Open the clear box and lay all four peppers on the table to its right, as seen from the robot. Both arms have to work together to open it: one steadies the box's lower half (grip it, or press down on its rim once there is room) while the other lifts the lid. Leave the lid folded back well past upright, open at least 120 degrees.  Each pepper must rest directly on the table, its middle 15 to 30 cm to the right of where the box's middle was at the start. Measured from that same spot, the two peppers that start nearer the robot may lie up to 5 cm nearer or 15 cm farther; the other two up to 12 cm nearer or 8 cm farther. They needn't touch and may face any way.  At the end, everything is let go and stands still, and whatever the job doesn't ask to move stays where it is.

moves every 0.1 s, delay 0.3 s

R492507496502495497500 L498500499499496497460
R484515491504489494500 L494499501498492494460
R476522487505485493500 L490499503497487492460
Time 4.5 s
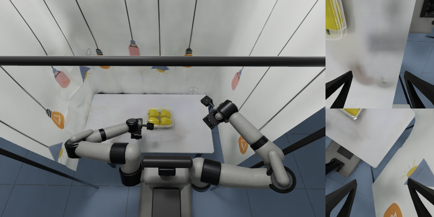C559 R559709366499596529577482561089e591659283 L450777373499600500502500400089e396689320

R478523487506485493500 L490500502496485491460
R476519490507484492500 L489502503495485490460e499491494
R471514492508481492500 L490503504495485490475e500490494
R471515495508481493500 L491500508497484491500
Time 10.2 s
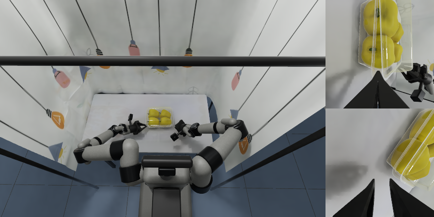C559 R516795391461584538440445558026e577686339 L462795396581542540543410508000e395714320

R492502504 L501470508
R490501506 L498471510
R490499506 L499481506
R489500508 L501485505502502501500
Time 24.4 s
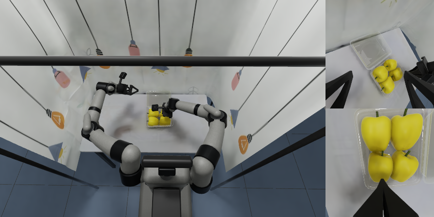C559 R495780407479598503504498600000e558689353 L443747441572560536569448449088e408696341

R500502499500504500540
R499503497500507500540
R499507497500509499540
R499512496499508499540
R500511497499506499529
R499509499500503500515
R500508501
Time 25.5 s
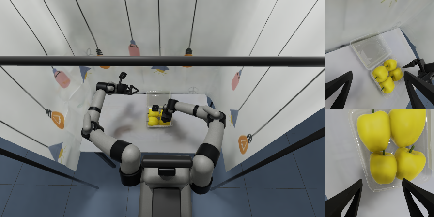C559 R495784406480598503517501599070e558693354 L443747441572560536569448449088e408696341

R500504502
R499502502
R499502501
R499502501
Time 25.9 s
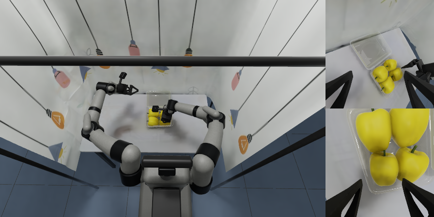C559 R495786406480598502517501599070e557694354 L443747441572560536569448449088e408696341

R499502501
R499502501
hold
hold
hold
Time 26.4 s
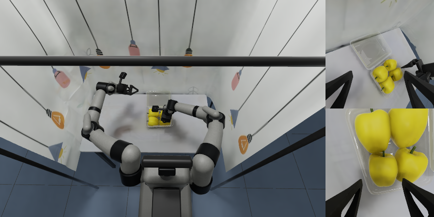C559 R495786406480598503517500599070e557694354 L443747441572560536569448449088e408696341

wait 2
R499509500
R498516501
R498515499
R498512498
R498510500
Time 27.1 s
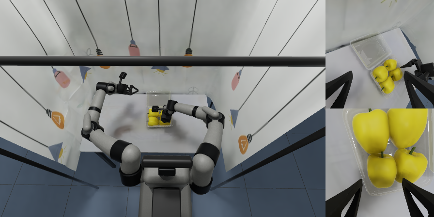C559 R495788407480598504517499599070e557695355 L443747441572560536569448449088e408696341

R499510501
R500510499
R500508499
R500507500
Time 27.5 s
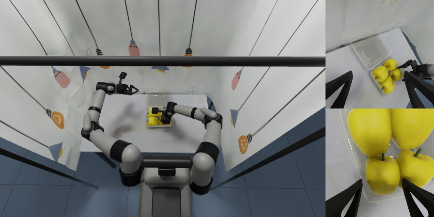C559 R494793407480598504517500599070e556699355 L443747441572560536569448449088e408696341

R500507500
R500505499
R500504499
R500503500
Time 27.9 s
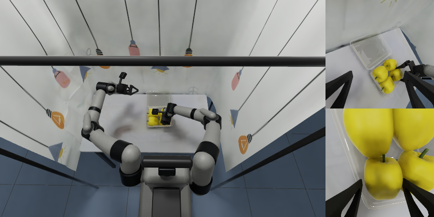C559 R494796407480598504517500599070e555701355 L443747441572560536569448449088e408696341

R500502500
hold
hold
hold
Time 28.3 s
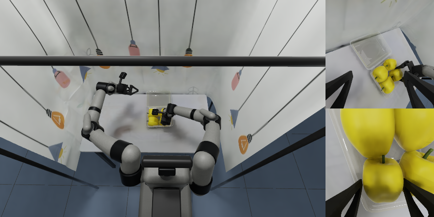C559 R494798407480598504517500599070e555702355 L443747441572560536569448449088e408696341

R500501500500500500460
R500501500500500500460
R500500500501500500460
R500500500501500500460
R500501499500500500460
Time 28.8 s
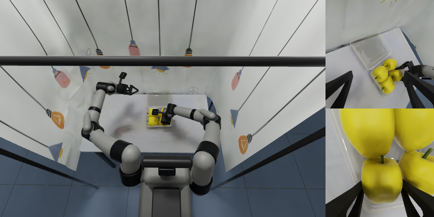C559 R494798407480598504517500599061e555702355 L443747441572560536569448449088e408696341

hold
hold
R501499499
R502497500
